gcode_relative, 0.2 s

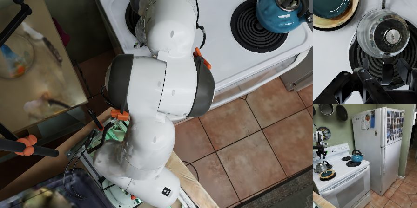R 439 407 183, -14 -2 -99, -37 93 3, 50. Camera 58 -16 1229, 12 15 -98, 77 -64 0

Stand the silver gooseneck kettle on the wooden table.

G91 G1 X2.7 Y7.6 Z-0.9 A-0.6 B0.1 C-0.3 S49.8
